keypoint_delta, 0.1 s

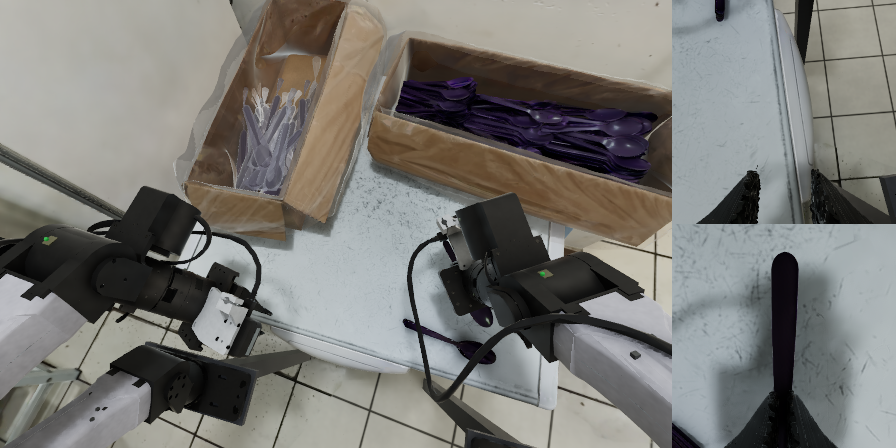R 151 529 96, -1 97 26, 94 -8 33, 7. L -162 459 25, 58 78 -22, -40 4 -92, 27. Camera 613, -10 93 34, 99 11 0

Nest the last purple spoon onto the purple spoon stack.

R504499466498502482476502493 L500500500502500504498500496
